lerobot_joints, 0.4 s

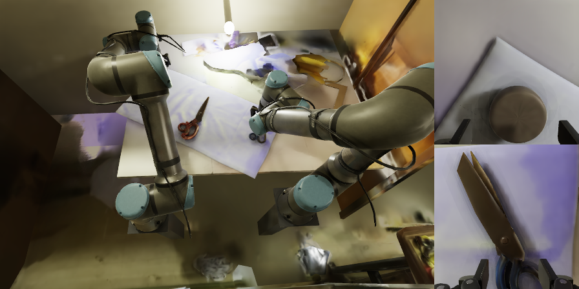R joints -58 -93 -136 -42 92 64, 390 -212 45, 0 0 -100, -54 -84 0, 55. L joints -80 -137 -67 -68 91 9, 776 317 45, 0 0 -100, 3 -100 0, 87. Camera -193 23 980, 46 -1 -89, -4 -100 -1
{"right_j1.pos": -57.8, "right_j2.pos": -92.9, "right_j3.pos": -135.6, "right_j4.pos": -41.6, "right_j5.pos": 91.5, "right_j6.pos": 64.4, "right_grip.pos": 63, "left_j1.pos": -79.5, "left_j2.pos": -137.1, "left_j3.pos": -66.6, "left_j4.pos": -67.9, "left_j5.pos": 91.1, "left_j6.pos": 8.8, "left_grip.pos": 99}

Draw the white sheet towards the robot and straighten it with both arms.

{"right_j1.pos": -69.9, "right_j2.pos": -90.7, "right_j3.pos": -134.7, "right_j4.pos": -44.8, "right_j5.pos": 91.5, "right_j6.pos": 50.6, "right_grip.pos": 50, "left_j1.pos": -73.9, "left_j2.pos": -133.8, "left_j3.pos": -70.6, "left_j4.pos": -66.3, "left_j5.pos": 91.6, "left_j6.pos": 42.1, "left_grip.pos": 51}
